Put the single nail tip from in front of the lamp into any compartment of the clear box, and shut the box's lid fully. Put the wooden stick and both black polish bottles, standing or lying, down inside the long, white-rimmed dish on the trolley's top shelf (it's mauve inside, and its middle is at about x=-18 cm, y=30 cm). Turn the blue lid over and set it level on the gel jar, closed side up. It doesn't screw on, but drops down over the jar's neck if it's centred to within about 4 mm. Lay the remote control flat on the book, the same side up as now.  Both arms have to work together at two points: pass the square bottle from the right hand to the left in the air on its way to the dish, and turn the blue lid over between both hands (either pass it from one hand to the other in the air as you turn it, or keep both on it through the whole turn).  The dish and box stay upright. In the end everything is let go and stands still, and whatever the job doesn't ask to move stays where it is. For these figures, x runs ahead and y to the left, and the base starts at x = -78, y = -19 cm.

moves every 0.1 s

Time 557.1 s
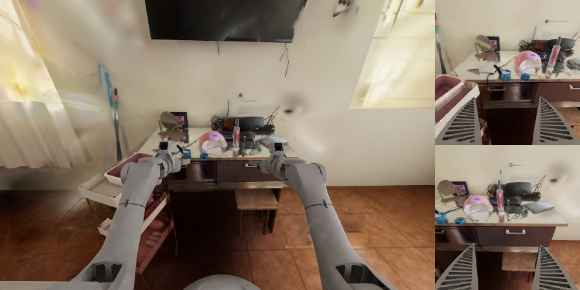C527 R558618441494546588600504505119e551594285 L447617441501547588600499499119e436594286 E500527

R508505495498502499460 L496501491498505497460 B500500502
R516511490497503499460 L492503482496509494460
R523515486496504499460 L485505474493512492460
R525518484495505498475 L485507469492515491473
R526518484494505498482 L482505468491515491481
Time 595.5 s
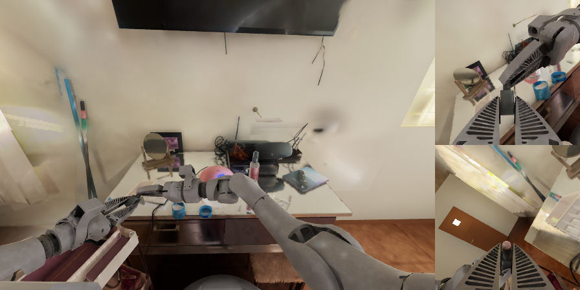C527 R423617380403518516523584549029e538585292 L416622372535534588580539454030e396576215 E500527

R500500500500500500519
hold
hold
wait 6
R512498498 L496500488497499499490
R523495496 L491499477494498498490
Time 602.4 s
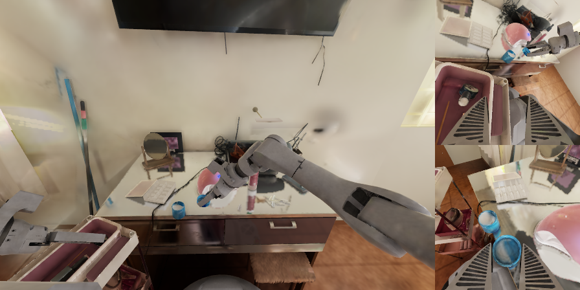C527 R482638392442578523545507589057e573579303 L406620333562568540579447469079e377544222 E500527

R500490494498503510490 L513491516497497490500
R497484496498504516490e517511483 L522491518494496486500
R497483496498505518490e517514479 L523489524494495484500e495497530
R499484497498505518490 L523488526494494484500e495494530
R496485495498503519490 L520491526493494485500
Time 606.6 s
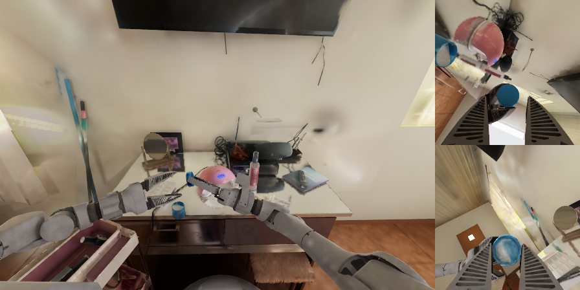C527 R472607387408474528509556582057e560595284 L459611379585503552481409537079e385560274 E500527

L515499511497504499500
L521493514498505498500
L521491515500504498500
L520492512501503499500
L518493510
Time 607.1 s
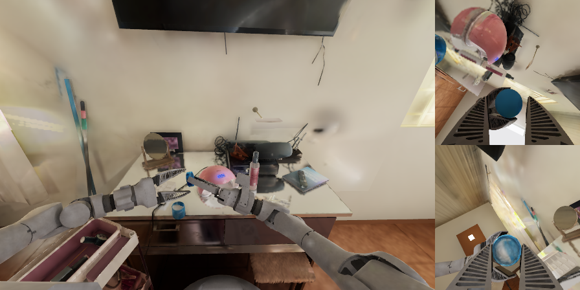C527 R472607387408474528509556582057e560595283 L467611385588504547482411541079e389562282 E500527

L511496506501501499467
L506498502500500499467
L503499499500500500484
L502498498500501500490
L502499498500501499490
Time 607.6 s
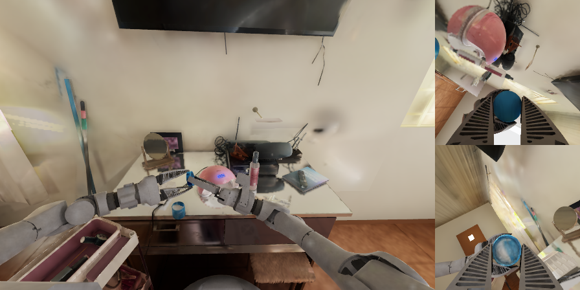C527 R472606388408474528510556582057e560595284 L469610387588504547482411541057e390562283 E500527

L502498498500501499490
R500500500500500500524 L502498498
R500500500500500500524 L502498498
R500500499500500500518 L502499499
L500499500
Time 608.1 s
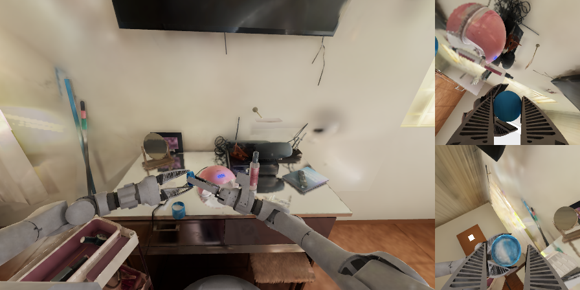C527 R472606387408474528509556582079e560595283 L469610386589503546482411541057e390563283 E500527

hold
R501502500
hold
hold
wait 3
R512503496 L499503499503501505490
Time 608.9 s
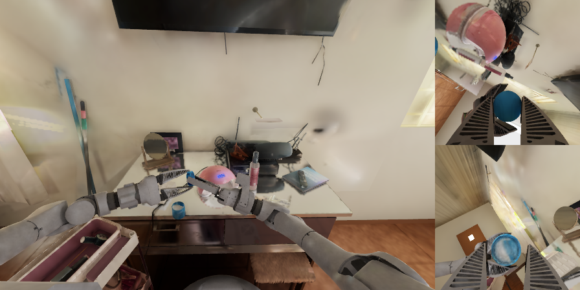C527 R473607387408474528510556582079e561595283 L469610386589504546483410541057e390562283 E500527

R523507492 L497506499505502510490
R531510490499501500500 L494509501506503514490
R534511491499502499500 L493511501507503517490
R532516496497505495460e533506477 L492509502508504518490
R530520502495509492460e536507470 L492511501508504518490e490481498
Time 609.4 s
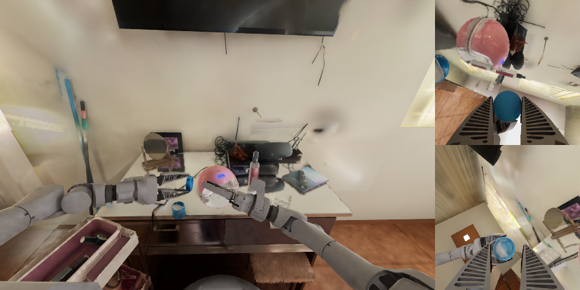C527 R487612386409479535517557580049e571598275 L467615385588522541509405531057e387557282 E500527

R528526504493511489466 L492510502508504518490
R528527506493512489493 L491507503509504518490
R525526504493513488500 L492508503508504518490
R523524504493514488500 L492510503508504518490
R519522500493514488500 L492510503508504518490
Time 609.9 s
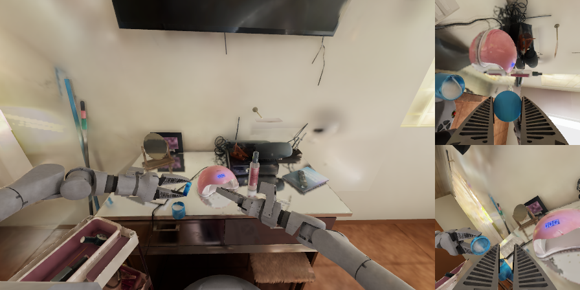C527 R501624390418503557548558566027e583600259 L463620385582543538540410517056e383549281 E500527

R517520498493514489500 L492509503507505518490
R514518497494514489500 L492509503507505518490
R512518497494514489500 L492508504508505518490
R510516496494514488500 L493508504508505518490
R510514496495514488500 L493507504508505518490
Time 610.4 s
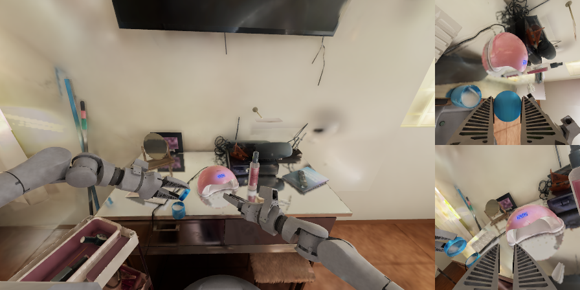C527 R509632391439525575574551544027e585600246 L460625386569562537567425502056e382545280 E500527

R508512496495515489500 L493507505508505518490
R506513495495515489500e479506484 L493507505507504518490
R503512494495514489500 L493507505507505518490
R503511495495514489500 L493508504507505518490e502504502
R503510496495514489500 L495508504507505517490e503506503
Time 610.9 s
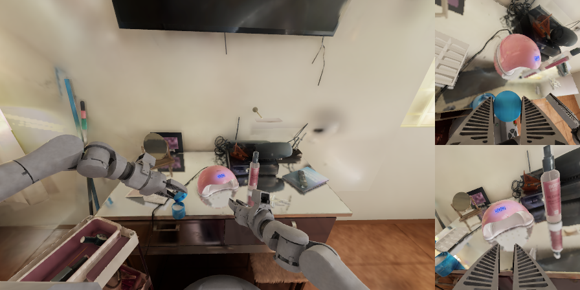C527 R515639390469542585592534517027e576603240 L456628388550577540586450489056e382544281 E500527

R503508497496515490500 L498511500506506517490
R503506498497515490500 L497511500506507518490
R503506498496514489500 L497507503506506517490
R500503500497508494500 L499503503504504510490
R498501501498507495500e466500501 L500502503504504509490
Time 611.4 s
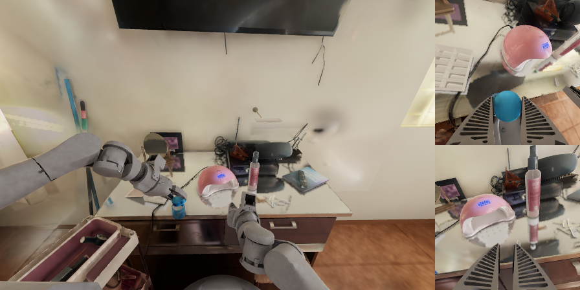C527 R518643389497550586598518493027e561604241 L454633388533584543594475478056e384546284 E500527

R502504499498509493500e459498499 L497505503504504511490
R498507496497509495500 L499504503504504511490
R495505497498505497500 L499501504503502506490
R497502499498505497500e471495499 L500501503503502506490
R500502500498506495500e464492498 L497503503503502508490
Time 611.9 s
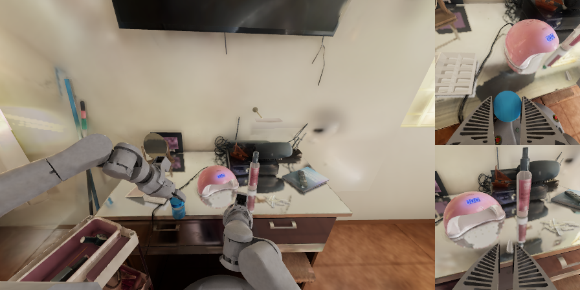C527 R521645388513552584598507480027e547603241 L453635388522586545596490473056e385547287 E500527

R496504498498504498500e480496500 L500501502502502505490e503504504
R497505497498504498500 L499501503503502506490
R498501500500503498500e499500507 L498501503502501505490e502502503
R498499501500504497500 L500503501502502505490
R499499502500503498500 L500499503502502503490
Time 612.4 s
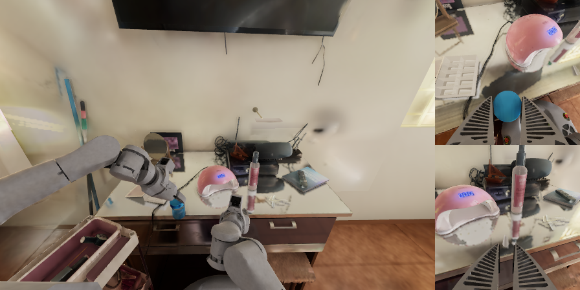C527 R521648387522554581596501473027e541602243 L452636389516587547595499470056e387548288 E500527

R496497502 L500499502
R497496502 L500499502
R497496502
R497496502
R497496502
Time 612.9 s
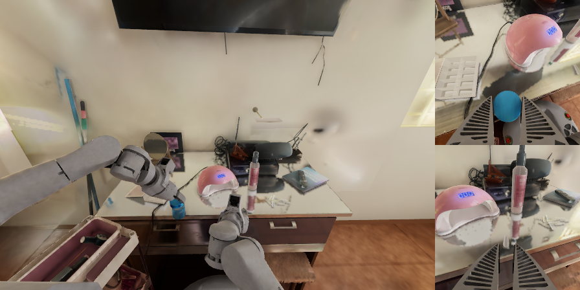C527 R521647387523554581596501472027e540602244 L452636389516587547595500469056e387548288 E500527

R498497501
R499498501
R499499500
hold
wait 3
R502504507497497501500 L501503501500498500507
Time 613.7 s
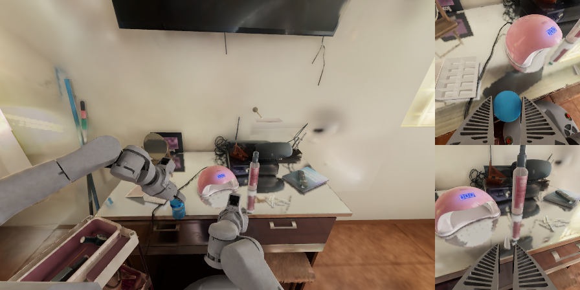C527 R520647388522554581596502473027e540602245 L452636389515586548595500469056e387548289 E500527

R504509515495493502500 L501505502500496500500
R508511521494491501500 L501508501500496500500
R508512522494491501500e497498519 L502509500500496500500
R506509518496494500500e489496512 L501508500
R498509508497497501500 L500507500
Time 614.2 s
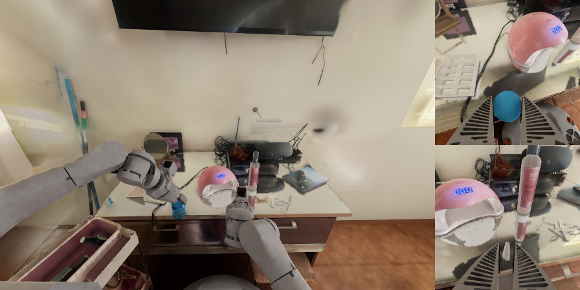C527 R523651397511561579599502484027e540602251 L453639390513586549597501474056e388551289 E500527

R499508505 L498506501
R502506505 L499505501
R501504503500500500495 L500504500
R501501502500500500495 L500505500e499496502
R501501501500500500494e493498499 L500505500e499495502
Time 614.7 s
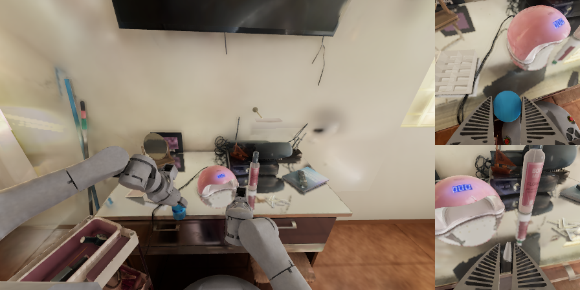C527 R523653398511561579599502484022e540601253 L453642389513587548597500474056e389551289 E500527

R501501501500500500494e493498499 L497500504
R499505498499500500494 L498500504
R500505497499500500494 L498503502
R501503498499500500494 L498503502
R501502499499500500495 L499504501
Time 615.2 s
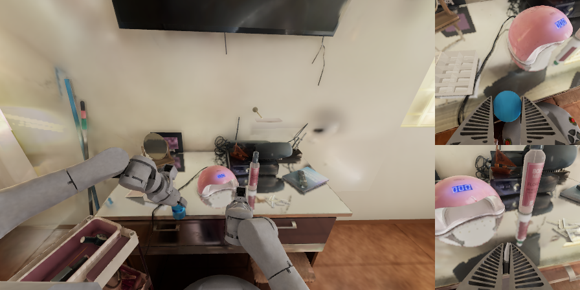C527 R523653398511561578599502484009e538601252 L453643390512586549597501474056e388551290 E500527

R501501500500500500495 L499503500
R499500500500500500495
R500499500500500500495
R500499500500500500495
R501493500500500500495
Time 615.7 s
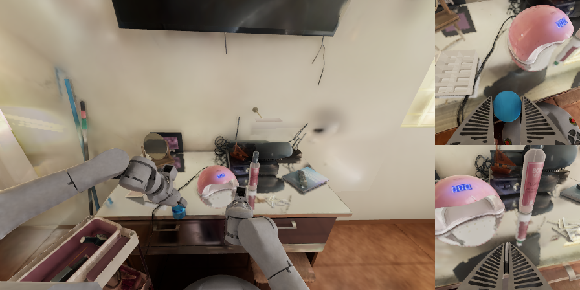C527 R523653398511561578599502484006e538601252 L453643390513586549597501474056e389551290 E500527

R500488500500500500507
R500486500
R501491500
R501492501
R500492501
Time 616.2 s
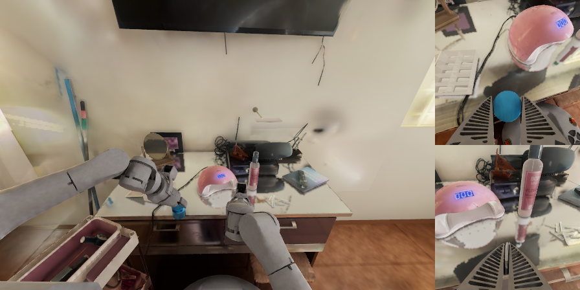C527 R523649398511561578599502485007e537600253 L453643390513586549597500475056e389551290 E500527

R500491501
R500491501
R500492501
R500492501e493498500
R500493501e493498500 Le499495502
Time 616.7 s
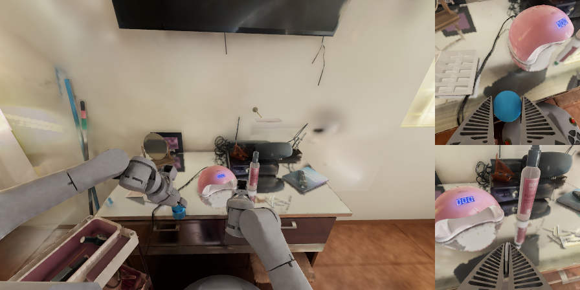C527 R524645398511561578599502484007e536600253 L453644390512586549597501475056e388551290 E500527

R498497500 Le499495502
hold
hold
hold
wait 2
R490498501501495499500 L501500499500500500524
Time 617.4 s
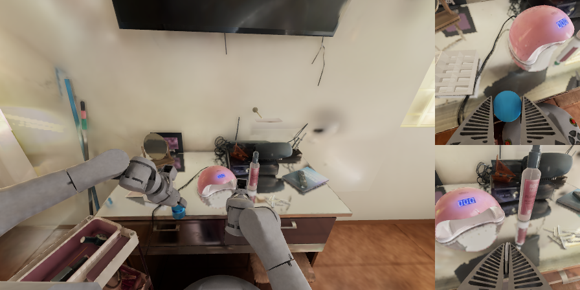C527 R523645398510561578599502485007e536600253 L453644390512586549597501475060e388550290 E500527

R480497503503491499500 L501500500500500500524
R473496505504487498500 L500500501500500500516
R471494506505486498500
R471492507505486498500 L500485497
R471492508505486498500 L499470492
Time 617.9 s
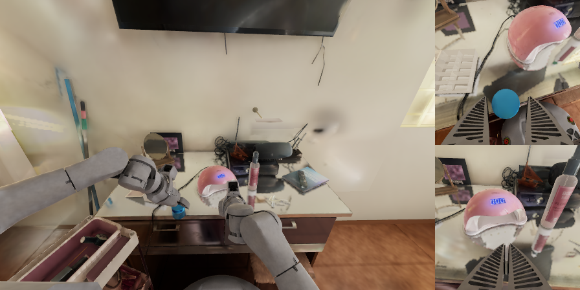C527 R508644400493557582600500508007e544602253 L453641388513587548597500475079e387549289 E500527

R482493507504492498500 L496475497
R482494506504492498500 L489481501502495497495
R473493506504488498500 L484479501503490493495
R470493507504485498500 L478489504504486491494
R470492508505486497500 L476502507504485490494
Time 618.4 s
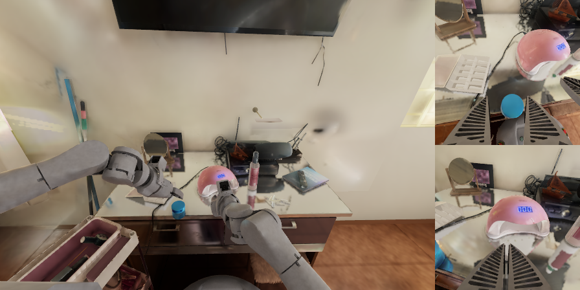C527 R495642401478553582596496528007e551603258 L447631389514583554599491488071e382544282 E500527

R470492507505486497500 L478508507504484489494
R470492507505486497500 L477507508505484489494
R471492508505486497500 L478508507504484488494
R470493508504486497500 L478508507504484488494
R470493508504487497500 L478508507504484488494
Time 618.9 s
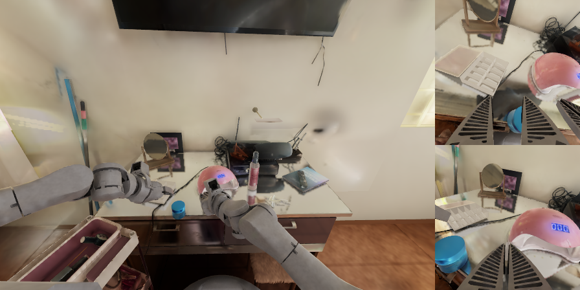C527 R479640403461549578586489550007e557602266 L437634393514575565595471513059e379544273 E500527

R470492508504487497500 L478508507504484488494
R470492507504487496500 L477508508504483488494
R470492508504487496500 L477507508505483488494e501518486
R469492507504487496500 L478507508505484488494e502522485
R470492508504487496500 L480517502503484488494
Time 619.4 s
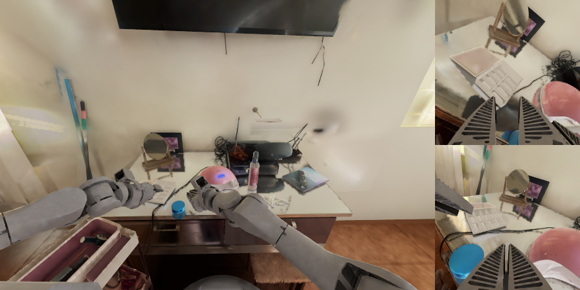C527 R463639404447549569571482568007e558598277 L427637397509567574580451535046e379550267 E500527

R469492507503487495500 L480514503503484488494
R469492507503488495500 L480509506504484488494
R467491506503488495500 L479508507504484488494
R467492505503488495500 L479508508504484488494e508527490
R466491506503488495500 L479507508504483488494e510529490
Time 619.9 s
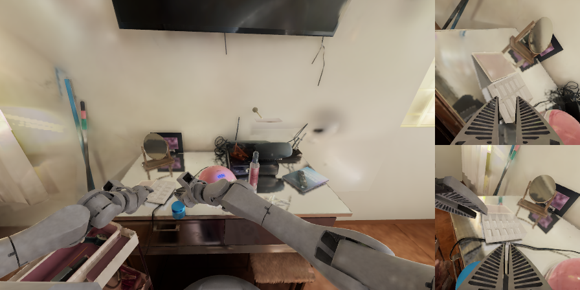C527 R448639405438553558553474581007e554591289 L417642400501561579556434550033e382560263 E500527

R466491506502488494500 L481511505504483487494
R466491505502488494500 L480508506504484488500
R466490506503488495500 L479508506504484488500
R466495505503488495500 L479507507504483488500
R469499504503489495500 L480508507504484488500
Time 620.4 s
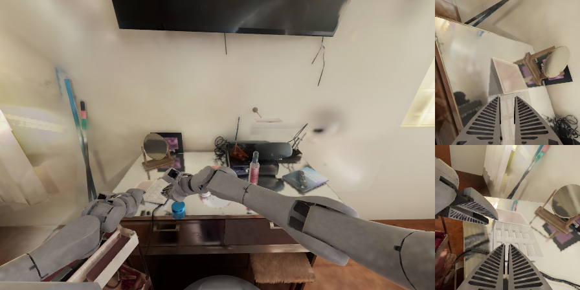C527 R433640406433559546532468589007e544581300 L408647402491557582526422557028e387571261 E500527

R479497503502492497500 L487504505503490492500
R488502503502495499500 L487502505503491494500
R493510502501497499500 L486502505503490493500
R494512500 L487502505503490493500
R494506500501498500500 L490501504502493495500
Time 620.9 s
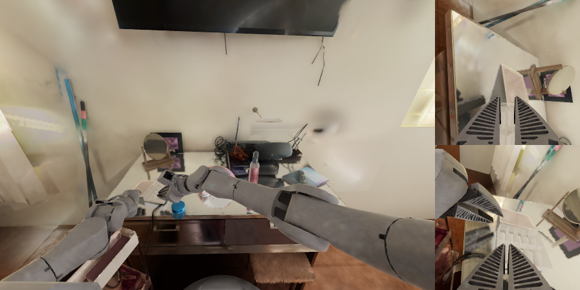C527 R428644406432560542526467591007e536576301 L404649404485555582507418557028e392577261 E500527

R496501500 L491500504502494496500
R497498500 L490500504502494496500
R498498501 L490500504502494496500
R498498501 L491500503502494497500e509509500
R498498500 L491500503502494497500e509509500
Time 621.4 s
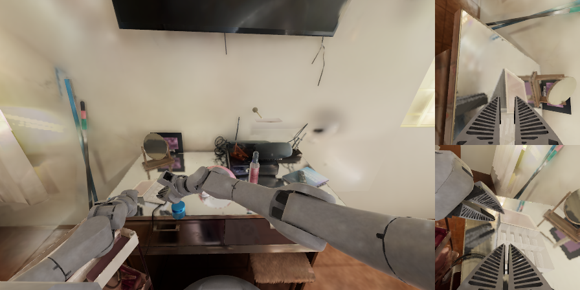C527 R428645406432560541525466591007e534575301 L401651405482555582497417555028e395581262 E500527

R498498500 L492500503502494497500
L492499503502495498500
L494498502501497499500
L495497501
L496497501
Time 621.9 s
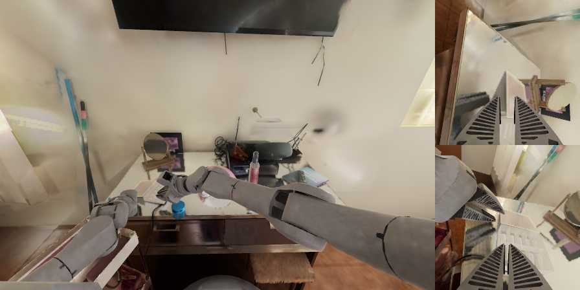C527 R427644406431560541525466591007e534575301 L400651406480554581492416554028e397582262 E500527

L496498501
L496498501
L497499500
L497499500
hold
hold
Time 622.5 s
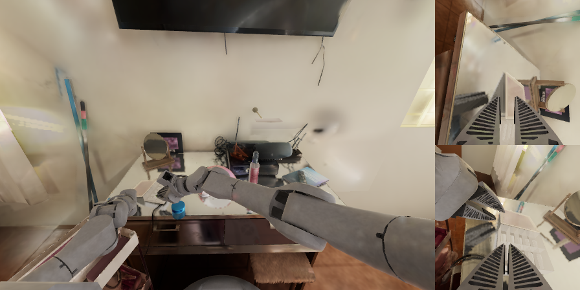C527 R427644406431560541525466591007e534575301 L399651406479554581492416554028e397582262 E500527

hold
hold
R500500500500500500515
R500500500500500500515
R500500500500500500510
hold
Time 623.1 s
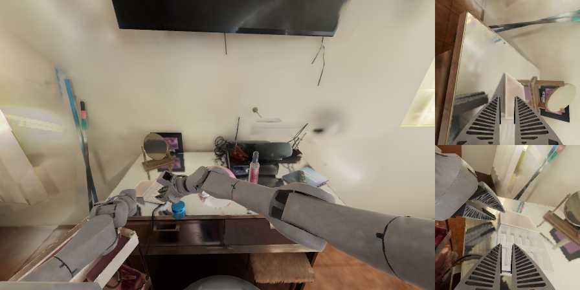C527 R427644406431560541525466591020e534575301 L399651406479554581492416554028e397582262 E500527

hold
hold
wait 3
R501500502497504503480
R501501504494509505480
R502504504491513507495
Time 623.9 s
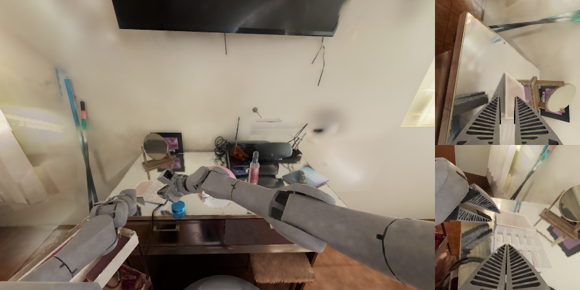C527 R428643408432558544533471590000e533575301 L399651406479554581492416554028e397582262 E500527

R500505503489514509500
R500506503488515510500
R501507502488516509500
R501507501488515509500
R500506501488514509500
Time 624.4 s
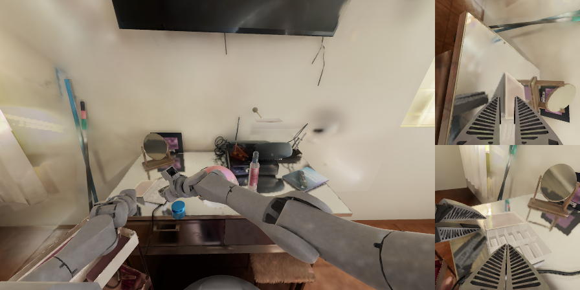C527 R429644412435556551559494581000e529576298 L399651406479554581492416554028e397582262 E500527

R500510500492509505500
R499514497496505502500
R499508499498502502500 L499504506
R499503499 L497507511501500499500
R500503498e505501503 L500504515
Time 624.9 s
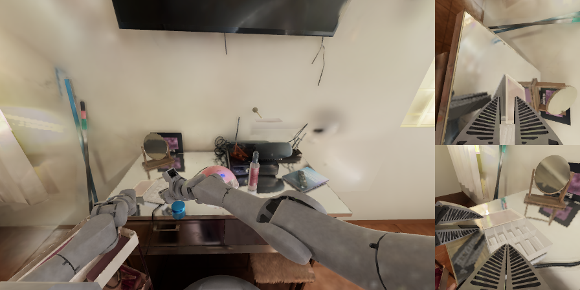C527 R428647411436556552563500577000e525574297 L397652408478554581491416553028e397582264 E500527

R501503498e506502503 L501502515
R506503503 L503498513499505504500
R505503502 L505495509497510509500
R500503498 L502492506496513513500
R499502497 L501491504495514514500
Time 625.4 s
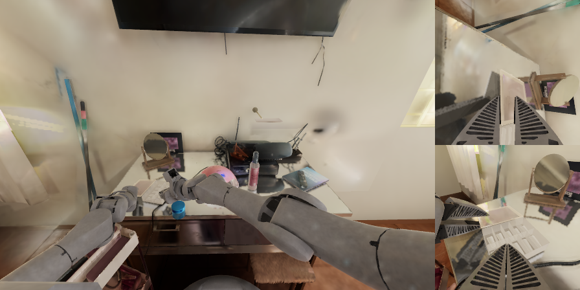C527 R428647412436556552564501577000e526574297 L397651412482555581508418557028e395578268 E500527

R499501498 L503491503495514514500
L504490503496514515500
L505491503496514515500
L505491502496515514500
L505490502496515514512
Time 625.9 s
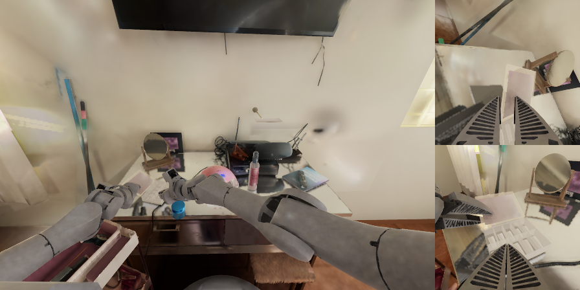C527 R428647412436556552564501577000e527574297 L398647413487558581541429557030e388569270 E500527

L506491502496515515512e491485502
L507492501496515514507e493486502
Re506501503 L508493500496514514500
Re506501503 L508492500497514514500
R503500502 L509492500497515514500
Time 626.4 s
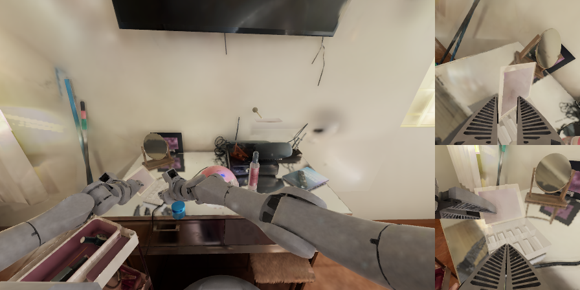C527 R428647412436557552564501577000e528574298 L400643414492560579570446548039e385561271 E500527

R502500501 L509492499497515514500
L510492498497515514500
L511493498498516514500
L511494497498516514500
R499497500501500500514 L511495496498515514500
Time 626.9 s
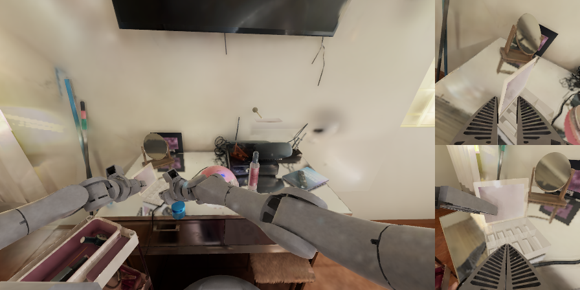C527 R428647411436557552564501577001e529575298 L403640413497562578590468529039e382554273 E500527

R500495501501500500508 L511495496498515514500
R504486497500500500507 L510496495498515514500
R508477493 L509497494498515514500
R515472491500501500540 L510498494498514514500
R519473488499501499540 L510498494498514514500e498496499
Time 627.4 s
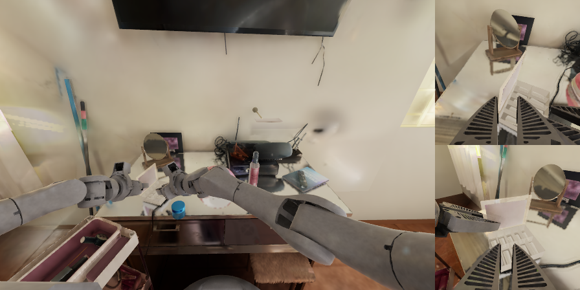C527 R431636408436556552563500577033e539580299 L407637412500563577600493506039e380548274 E500527

R520476486499501499537e532511501 L511498494499514514495e499498498
R519477487500500500517e529509500 L513505491498514515495
R520478488501500500509 L514506490498514515500
R520477487 L513501494500513515500
R517479487 L512501495500513515496
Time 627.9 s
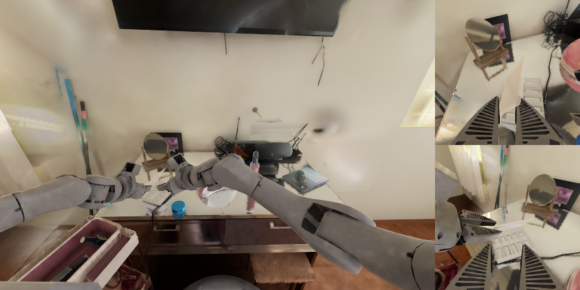C527 R439624402436556552564500577059e551584298 L412636410500564577597520484033e380547275 E500527

R516480488 L513502494499513515500
R510489493 L512504495499513515500
R505498498 L513507495500513515500e503507502
L514508495500513515500e503510503
L517515491498512515500
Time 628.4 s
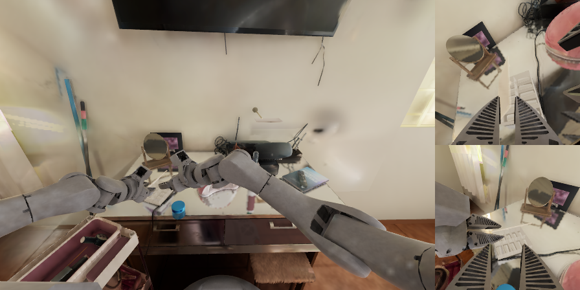C527 R442620399436556553564500577059e554585298 L418637410500563578582545464029e381547276 E500527

L511513485498509511500
L506505482499507507500
L498499474499504504531
L497496472499501502531
L496496478499500501518
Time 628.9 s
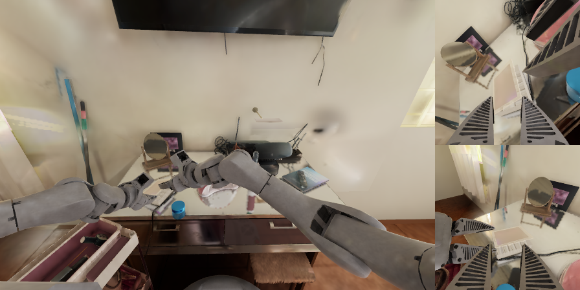C527 R443620399436556553564500577059e554585298 L419636401499563578574553458058e379543273 E500527

L499495487
L500490493e498498491
L501490495e498501492
L503506487496500500500
L503503491
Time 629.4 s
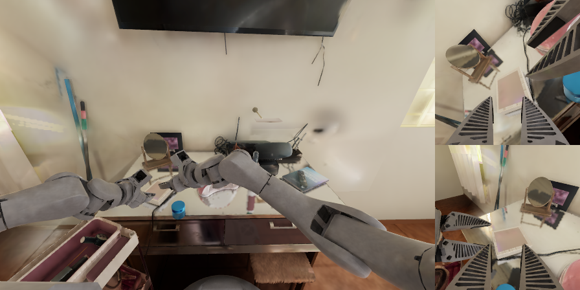C527 R443620399436556553564500577059e554585298 L419630399499563578574553458059e378541269 E500527

L502498494
L501497495
L500497496e499504494
L500497496e499506493
L502508491
